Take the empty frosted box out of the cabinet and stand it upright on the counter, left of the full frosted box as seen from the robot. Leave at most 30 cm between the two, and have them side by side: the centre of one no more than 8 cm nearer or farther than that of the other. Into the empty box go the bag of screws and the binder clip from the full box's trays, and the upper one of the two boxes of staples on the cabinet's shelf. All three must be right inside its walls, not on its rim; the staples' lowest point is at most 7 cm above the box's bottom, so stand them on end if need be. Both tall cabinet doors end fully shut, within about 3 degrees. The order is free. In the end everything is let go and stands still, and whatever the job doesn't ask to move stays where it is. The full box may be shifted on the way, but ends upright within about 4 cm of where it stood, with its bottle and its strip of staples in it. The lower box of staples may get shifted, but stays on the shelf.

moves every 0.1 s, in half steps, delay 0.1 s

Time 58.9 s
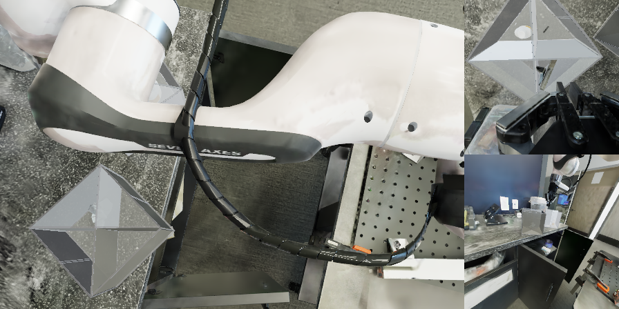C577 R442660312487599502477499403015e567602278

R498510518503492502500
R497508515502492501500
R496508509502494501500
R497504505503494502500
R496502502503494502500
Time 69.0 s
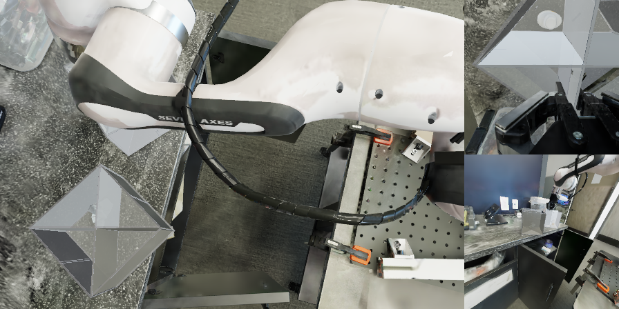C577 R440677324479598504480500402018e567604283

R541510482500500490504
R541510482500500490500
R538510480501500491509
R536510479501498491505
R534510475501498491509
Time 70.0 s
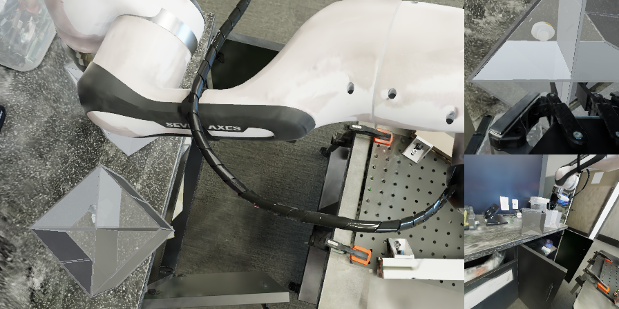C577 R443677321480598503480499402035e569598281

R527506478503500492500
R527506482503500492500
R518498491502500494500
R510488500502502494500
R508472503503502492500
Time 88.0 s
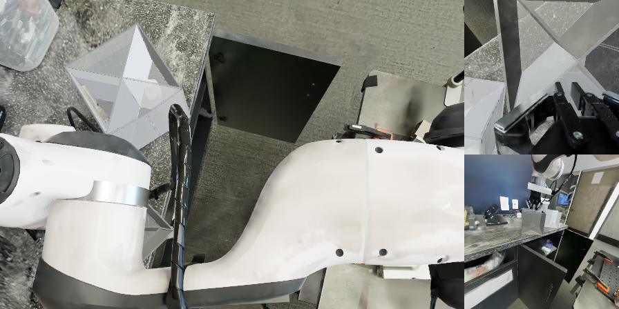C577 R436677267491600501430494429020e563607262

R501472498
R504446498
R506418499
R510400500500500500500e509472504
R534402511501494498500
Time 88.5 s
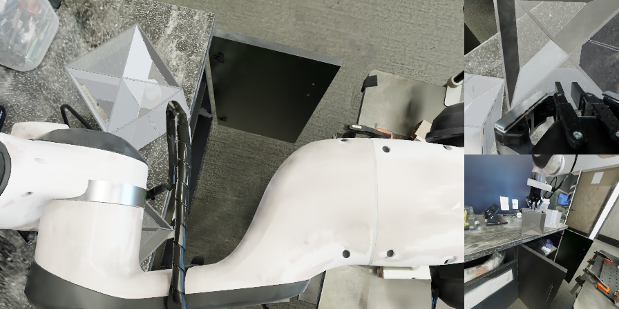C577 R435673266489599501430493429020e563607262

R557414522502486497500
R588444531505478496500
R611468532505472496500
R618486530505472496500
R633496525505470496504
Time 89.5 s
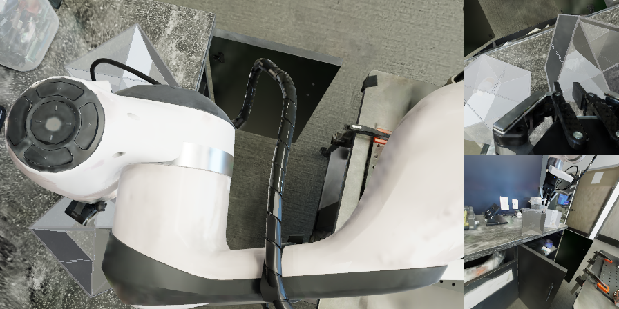C577 R456657275485599504448495415024e585572263

R623498533506470502500
R623502536506470502500
R616504536506472502500
R615514537507474505507
R612524538507474505507
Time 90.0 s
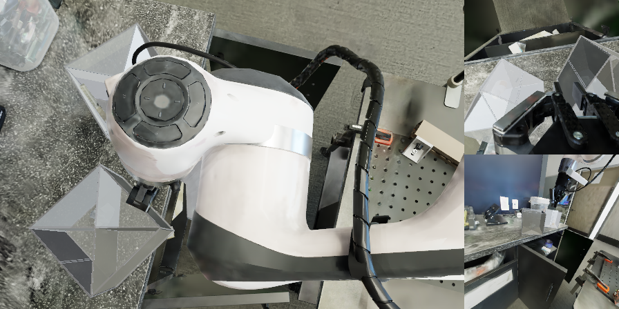C577 R472658280482598504463497407024e599562264

R603528537507478505507
R597540539507482505507
R590550542505484506506
R579552540505488506506
R572562540504492505506
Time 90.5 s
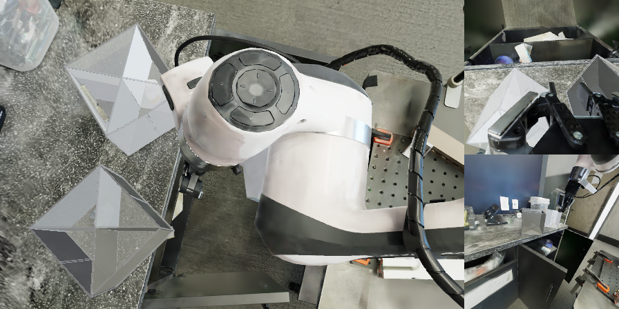C577 R485665286478597506472499404037e608557266

R564568541504494505506
R556564538504496505505
R551570539504498505505
R545576540504498505505
R539574539502498504506
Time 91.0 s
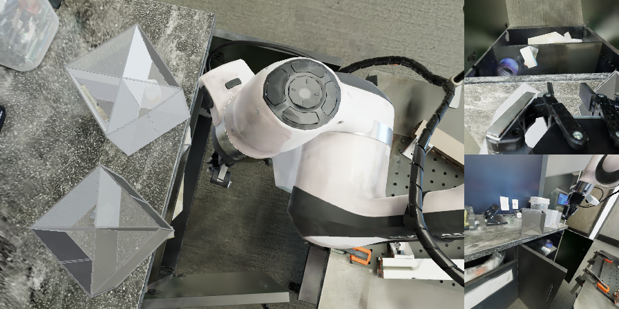C577 R493678292474596507473500404045e608557267

R535582541501500506506
R534586543501500506506
R532578539501500506505
R530582537501500506506
R526584537501500506505
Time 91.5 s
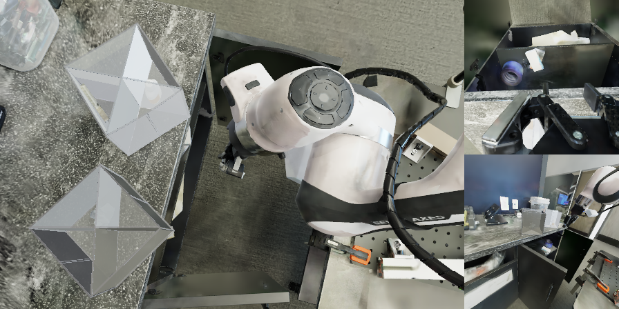C577 R497692298470595509472501404054e602560269

R522578532501500506505
R520584535501500506505
R517586536503500507505
R515580535501500506505
R511584537503500507500
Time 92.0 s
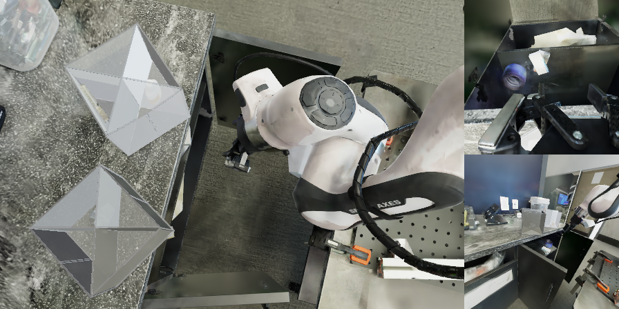C577 R499707303466593511470500404064e593567274

R504586537503500507500
R498578535503500507500
R491584538503498507509
R486586539503498507509
R486580539504496505508
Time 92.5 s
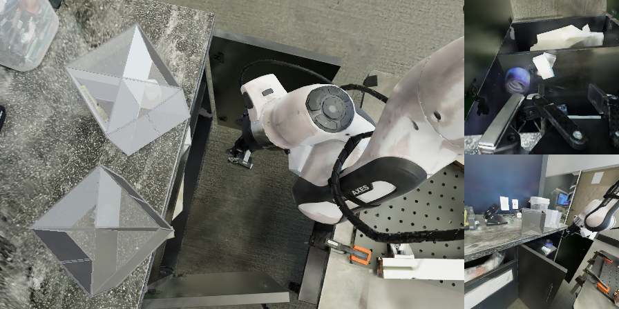C577 R499722308462592512469500405069e584577282

R480584540504494505504
R477586540504490505500
R478580536503490507505
R476582539503486507500
R473586540503484507500
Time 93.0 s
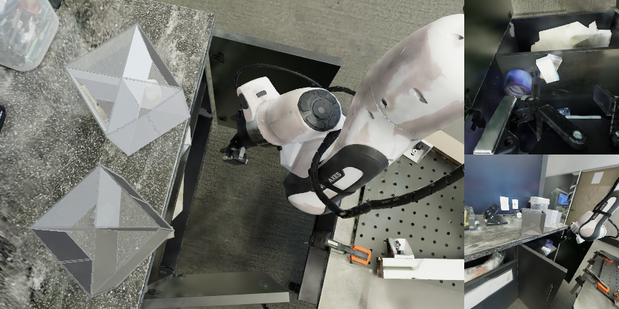C577 R496737313459590512471500404078e576591290

R473578540504484505500
R467580541502482504500
R462582537502478504500
R465576534502478504500
R464582536502476504500
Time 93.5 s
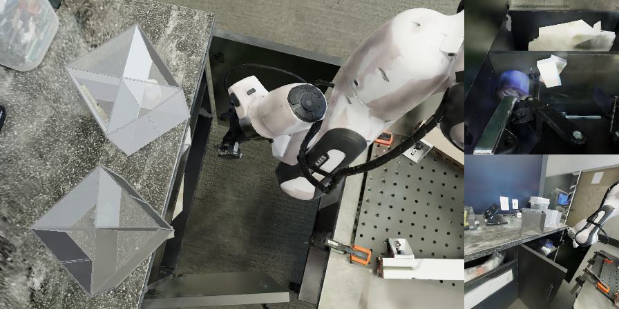C577 R490751319455589509480499402078e574607300

R462586537502474504500
R464578536501476503500
R462578537501476503500
R466574535502478501500
R469568532502478501500
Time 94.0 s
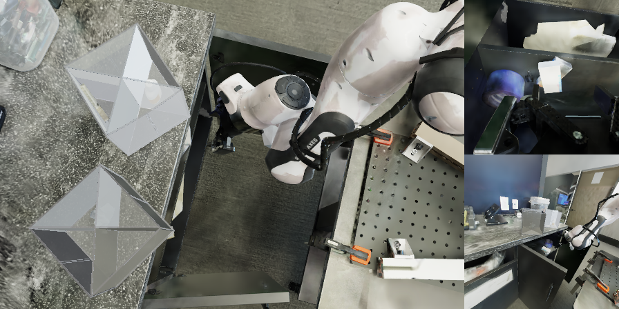C577 R484764324452588503492499400078e576623309

R473560525502480501500
R482542516502486501500
R485534514502488501500
R488530511503488499500
R490528508501486498500
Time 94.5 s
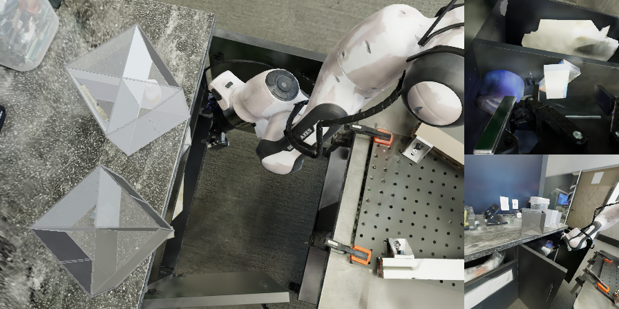C577 R479773328450587500499500400078e579636314

R493526510501488498500
R496526509500488500500
R498526511500488500500
R499528509500488500500
R500524507501490498500
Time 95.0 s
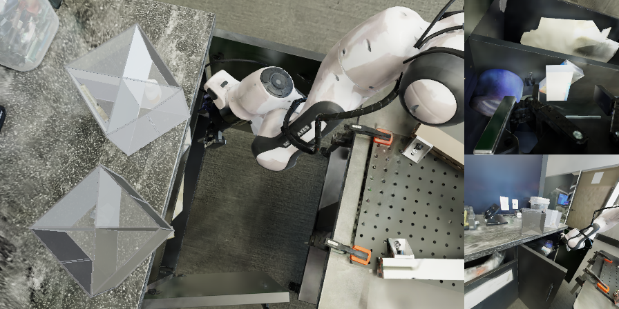C577 R477776329450587498504500400078e581641315

R501520503501492498500
R503514499501492498500
R504510498501492498500
R505508496499492497500
R507506497499492497500
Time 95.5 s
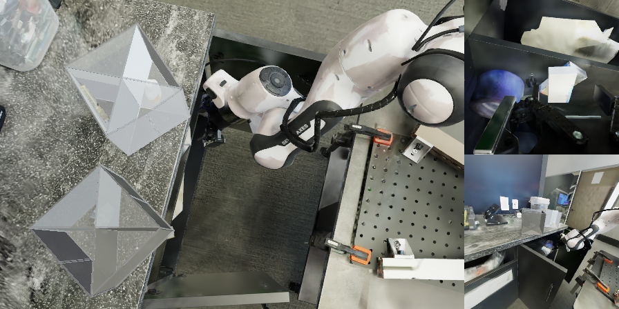C577 R476778330449586498505500400078e582645315

R507506497499494497500
R506504499
R503502499
R501502498
hold
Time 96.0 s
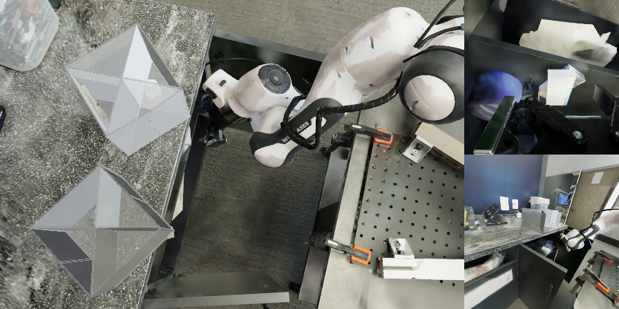C577 R477779330451587496508500400078e582645316

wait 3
R489516498
R479532495
R470544494501500498500
R464554492
R463554494
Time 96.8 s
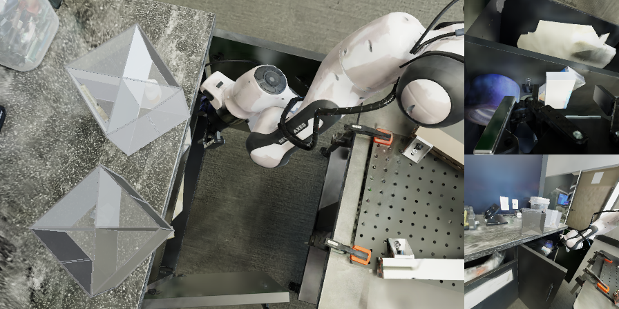C577 R476782329452587495508499400078e582649315

R463550494
R465544498
R468536500
R473528501
R478518500
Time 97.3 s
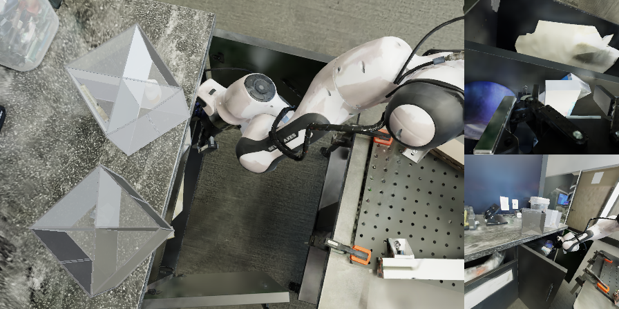C577 R471790328452588495508499400078e582660309

R479514498e486526464
R479514495e476516454
R478514493
R475514490
R477508491
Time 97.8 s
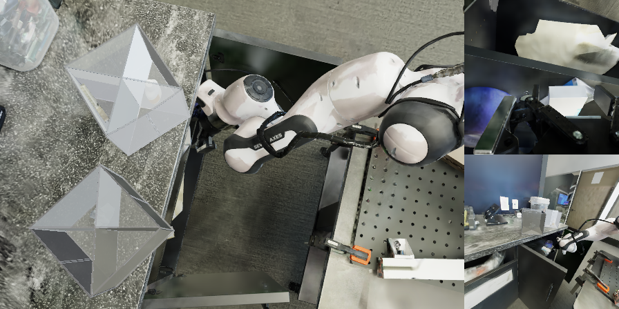C577 R470794329451587495508498400078e581665304

R479502495506498499500
R481496499506498499500
R486494503
R491496506
R494496505
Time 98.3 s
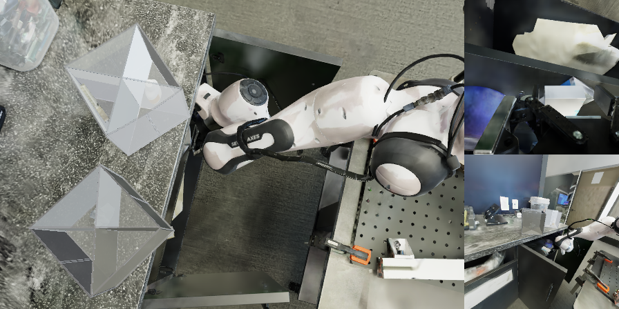C577 R468795327452588494509498400078e576666295

R494496505e498500496
R493496500e499500497
R494496498
hold
hold
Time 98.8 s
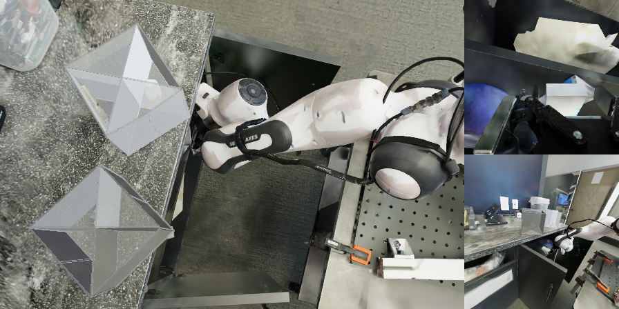C577 R467795328452588495509499400078e575666294

hold
hold
hold
hold
hold
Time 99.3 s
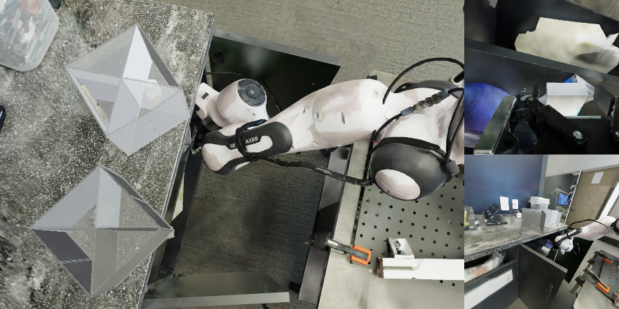C577 R467795328452588496509500400078e575666294

R502500501500502500460
R502500501500500500460
R500500500500500500460
R501500498500500500460
R501502498500500500460
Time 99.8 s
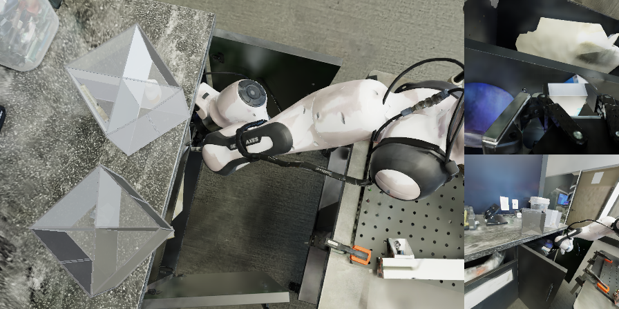C577 R467795328452588496508500400054e575666294

R501500498500500500460
R501500498500500500460
hold
hold
hold
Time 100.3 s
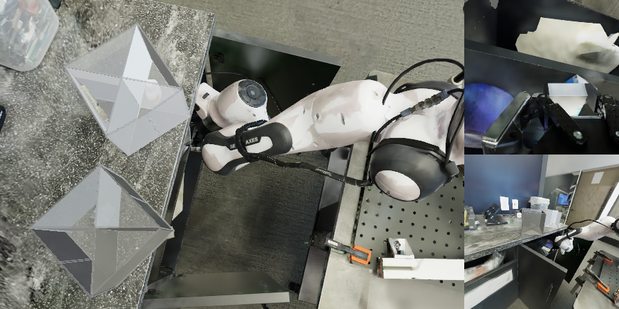C577 R467795328452588497507500400054e575666294

hold
hold
hold
hold
hold
